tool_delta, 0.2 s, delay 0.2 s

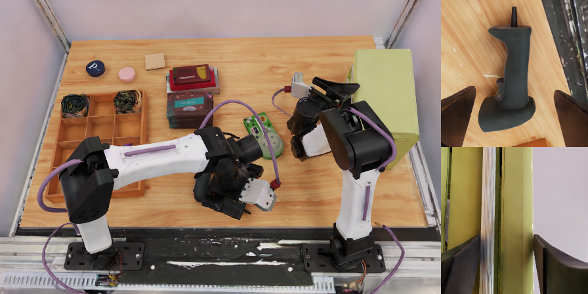R 334 784 596, 72 -3 70, -6 -100 2, 58. L -11 850 329, 23 97 -11, -44 0 -90, 88. Camera 936, -3 88 48, 100 3 0

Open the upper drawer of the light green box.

R501503498513498519490 L500500500
